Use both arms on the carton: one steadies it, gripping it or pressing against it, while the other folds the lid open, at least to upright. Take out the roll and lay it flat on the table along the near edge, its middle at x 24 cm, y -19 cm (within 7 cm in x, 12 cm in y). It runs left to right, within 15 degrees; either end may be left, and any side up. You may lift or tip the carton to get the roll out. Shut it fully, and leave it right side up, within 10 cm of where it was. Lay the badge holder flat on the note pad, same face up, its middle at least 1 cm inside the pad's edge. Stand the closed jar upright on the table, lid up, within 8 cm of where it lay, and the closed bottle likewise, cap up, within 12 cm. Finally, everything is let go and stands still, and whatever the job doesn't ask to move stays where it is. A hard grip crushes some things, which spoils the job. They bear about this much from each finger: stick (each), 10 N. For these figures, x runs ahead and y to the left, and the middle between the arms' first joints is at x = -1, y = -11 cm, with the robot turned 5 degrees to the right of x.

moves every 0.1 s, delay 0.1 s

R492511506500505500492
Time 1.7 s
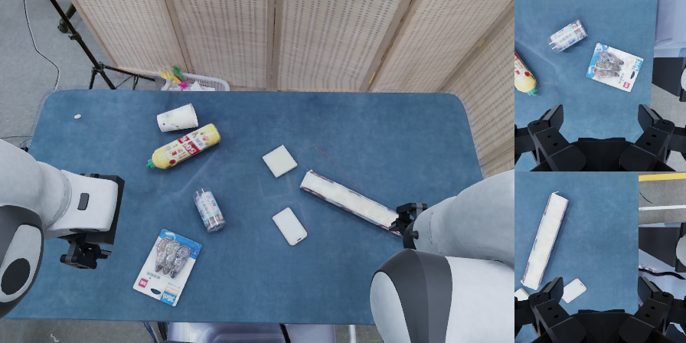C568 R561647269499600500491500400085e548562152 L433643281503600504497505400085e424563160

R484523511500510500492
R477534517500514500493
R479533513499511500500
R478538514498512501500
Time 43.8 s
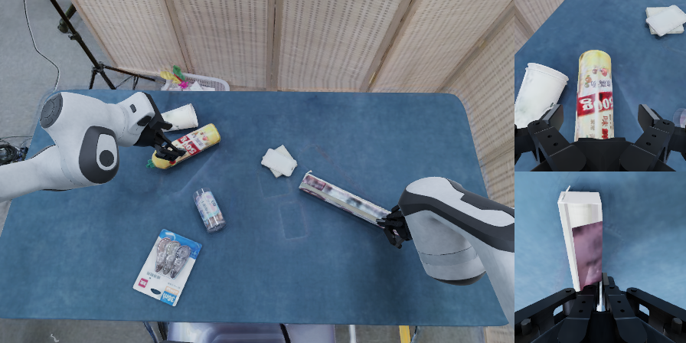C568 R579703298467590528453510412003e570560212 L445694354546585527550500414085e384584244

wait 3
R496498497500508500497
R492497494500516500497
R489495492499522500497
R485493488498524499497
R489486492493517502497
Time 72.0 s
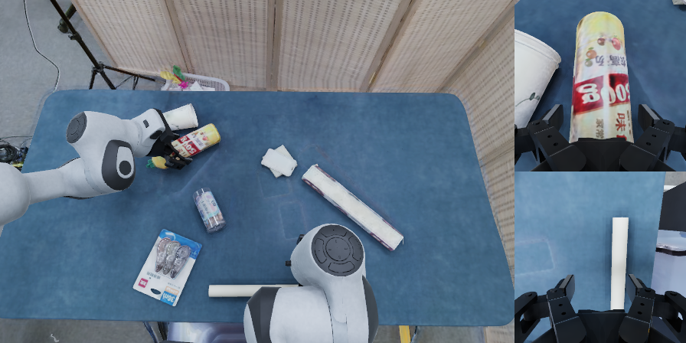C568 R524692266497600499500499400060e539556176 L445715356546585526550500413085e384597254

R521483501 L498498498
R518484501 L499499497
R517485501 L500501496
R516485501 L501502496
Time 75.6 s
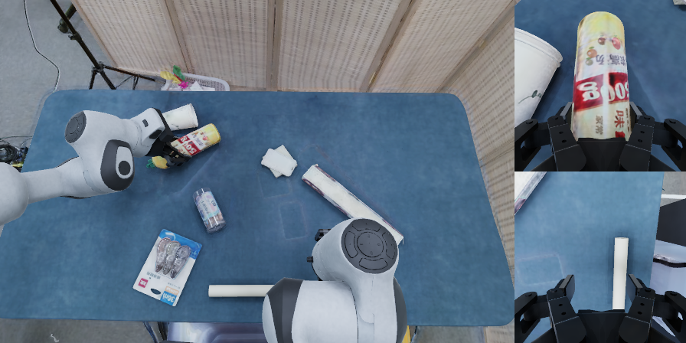C568 R533685267499600501501501400060e538558168 L445714356545585526551500414057e384595254

L500502500500501500460
L500502500500501500460
L500502500500500500460
hold
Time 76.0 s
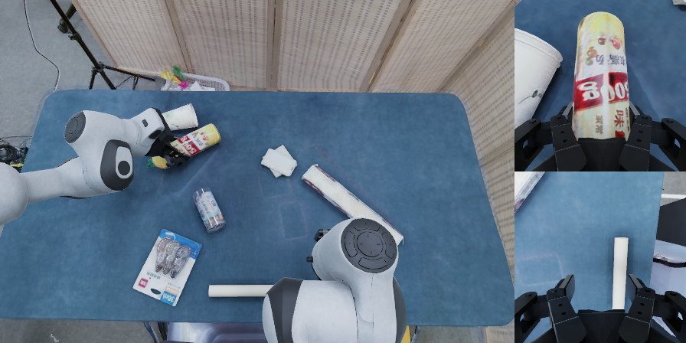C568 R533685267499600500501500400060e538557168 L444713356545585526551500414054e384595253

hold
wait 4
L501489500499502505490
L501477500499504509490
L501465501499507515490
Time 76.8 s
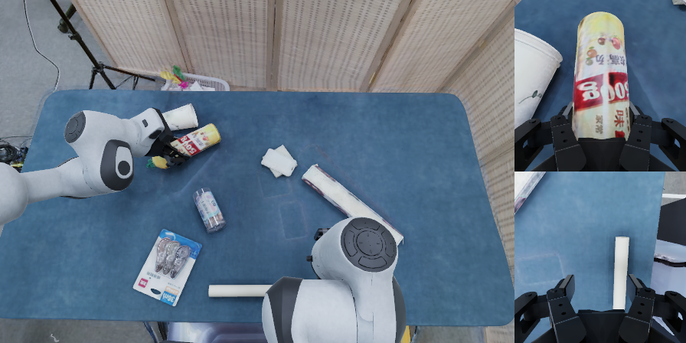C568 R533685267498600501501501400060e538557168 L445713356545585526550500413054e385594253

L500453503499508520490
L498448506500509525490
L497447508500509529490
L496448509500508530490
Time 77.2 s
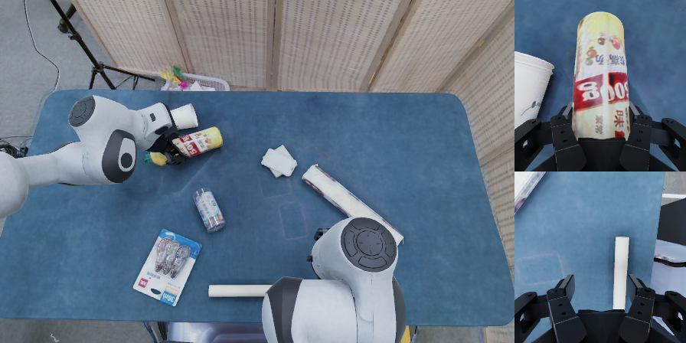C568 R533685267498600501501501400060e538557168 L446707354535592519540504408054e393587252

L496450510500507530490
L496450511501507529490
L496451511502507528490
L496452512502507528490
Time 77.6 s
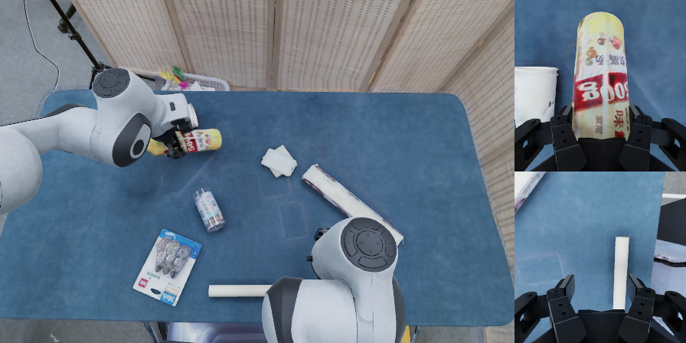C568 R533685267498600501501501400060e538557168 L446698353510598514526511404054e408577250

L496452511502507528490
L497454512502507527490
L498455512503507527490
L498458512503508527490
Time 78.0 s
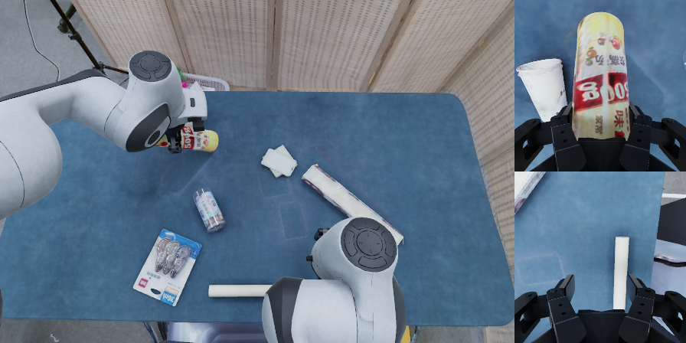C568 R533685267498600501500501400060e538557168 L445690353485598512511514402054e418573248

L498461512503508527490
L498465512503508527490
L499467512504508527490
L499471513504508527490
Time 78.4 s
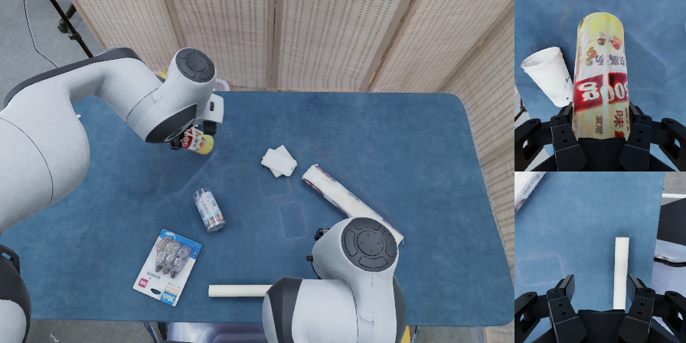C568 R533685267498600501500501400060e538557168 L444685353462592514495513401054e425573249

L501474513504508527490
L501478514504508526490
L502481515504508526490
L502483516504508526490
